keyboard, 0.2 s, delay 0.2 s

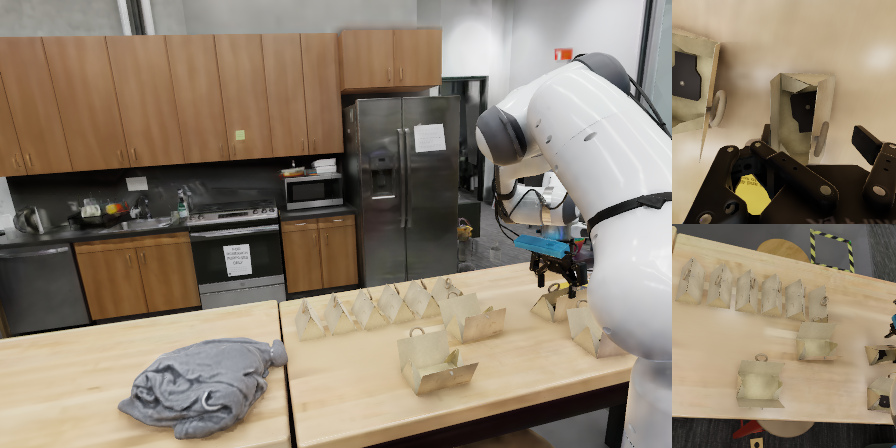R 587 478 915, 2 100 -4, -39 4 92, 89. Camera 539, -2 25 97, 100 7 0

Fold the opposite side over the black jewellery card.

> f1
